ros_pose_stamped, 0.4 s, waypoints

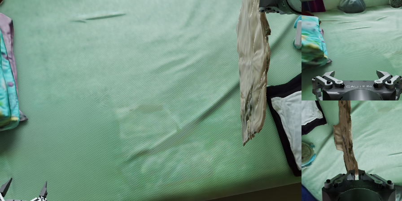R 534 -316 558, 47 -3 -88, 19 98 7, 10. L 303 331 206, 80 -20 -56, -24 -97 -1, 101. Camera 124 6 1188, 35 -6 -94, -16 -99 0
right_pose: {position: {x: 0.5336, y: -0.3160, z: 0.5583}, orientation: {x: 0.101, y: 0.964, z: 0.009, w: 0.245}}
right_gripper: {position: 0.0097}
left_pose: {position: {x: 0.3033, y: 0.3309, z: 0.2059}, orientation: {x: 0.877, y: -0.108, z: 0.466, w: 0.054}}
left_gripper: {position: 0.1010}

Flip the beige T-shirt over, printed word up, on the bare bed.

right_pose: {position: {x: 0.5245, y: -0.2068, z: 0.4516}, orientation: {x: 0.013, y: 0.975, z: -0.016, w: 0.221}}
right_gripper: {position: 0.0000}
